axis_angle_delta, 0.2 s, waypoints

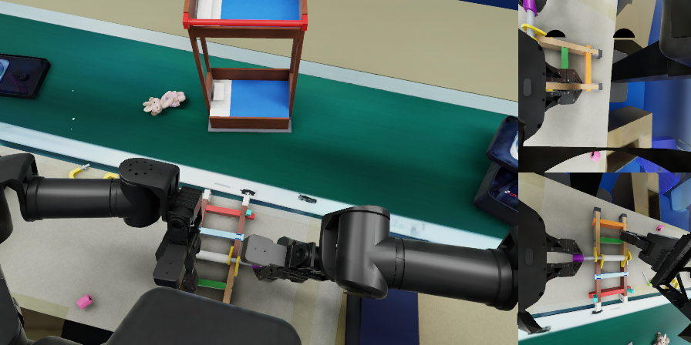R 247 -18 41, -4 42 -91, 100 7 -1, 20. L 147 146 27, -50 -4 -87, -8 100 0, 14. Camera 126 -43 881, 38 10 -92, 25 -97 0

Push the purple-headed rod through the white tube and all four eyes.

right position: -0.3 0.5 0.0; rotation: -0.41 0.23 -0.88 0.7; gripper: 0.0
left position: 0.2 0.0 0.0; rotation: 0.01 -0.49 -0.87 0.1; gripper: 0.0
